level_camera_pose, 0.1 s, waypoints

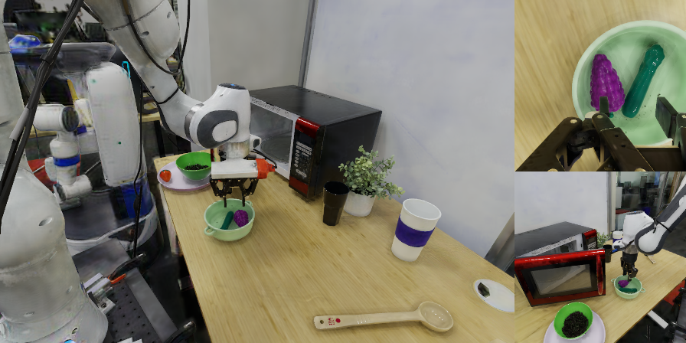R -62 501 669, -2 100 -1, -99 -2 -11, 50. Camera 596, 1 50 86, 100 -1 0
R485625417498600499401498489050

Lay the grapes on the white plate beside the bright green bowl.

R486627419500600500401500483049
